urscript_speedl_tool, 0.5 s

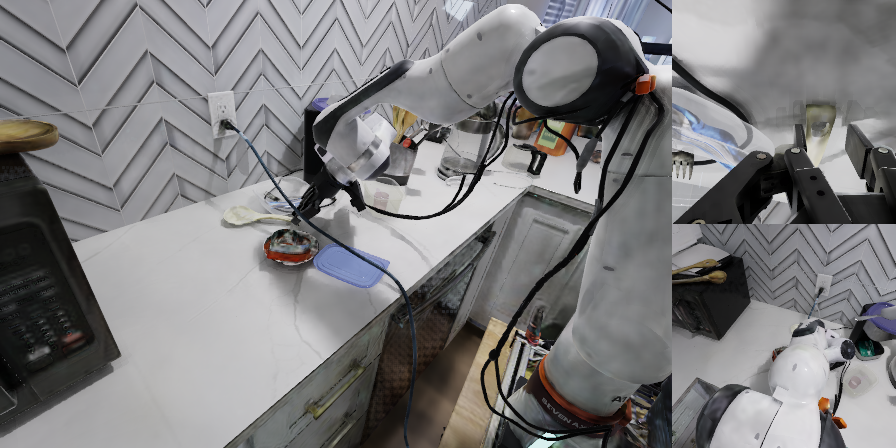R -77 478 757, -61 79 -2, 3 0 -100, 35. Camera 504, 4 55 84, 100 -7 0

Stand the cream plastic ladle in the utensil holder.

speedl(in_tool([0.014, 0.000, 0.020, 0.00, 0.00, 0.00]), a=5)
rq_move(154)
